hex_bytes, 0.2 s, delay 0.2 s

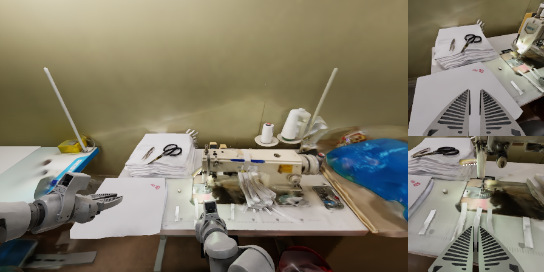R 4 643 405, -10 67 74, 99 0 14, 8. L -325 511 391, 27 67 70, 93 0 -36, 21. Base. Camera 664, 0 53 85, 100 1 0

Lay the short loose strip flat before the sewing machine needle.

800800800800800800CE0800800800800800800CF5800800800
